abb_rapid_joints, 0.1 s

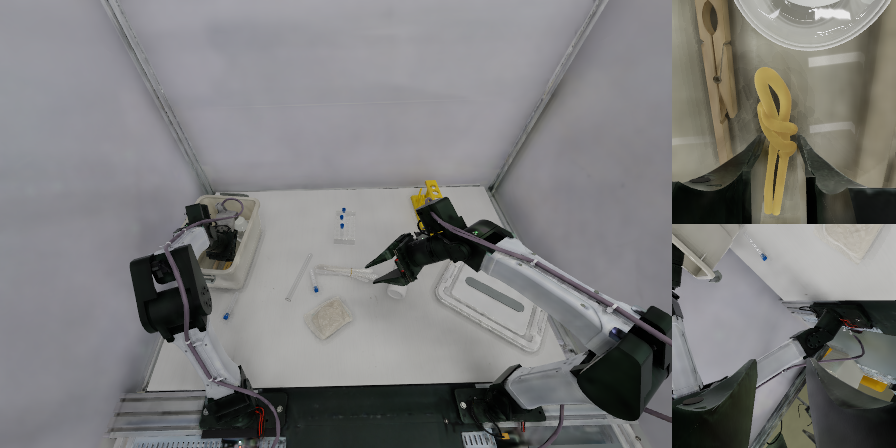R joints 32 84 74 -45 -30 88, 244 -15 231, 15 70 -70, -67 -45 -59, 33. L joints 19 113 77 -25 13 23, 426 427 36, 51 -5 -86, -12 -99 -1, 18. Camera -76 73 802, 63 0 -77, -2 -100 -2
T_ROB_R: MoveAbsJ [31.9,84.3,74.3,-44.8,-30.5,87.9], vmax, fine, tool0;
T_ROB_R: g_MoveTo 33.3;
T_ROB_L: MoveAbsJ [18.7,112.9,76.7,-25.4,12.8,22.8], vmax, fine, tool0;
T_ROB_L: g_MoveTo 18.4;

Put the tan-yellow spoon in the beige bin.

T_ROB_R: g_MoveTo 33.7;
T_ROB_L: MoveAbsJ [18.7,114.2,76.6,-25.6,12.9,22.8], vmax, fine, tool0;
T_ROB_L: g_MoveTo 36.5;
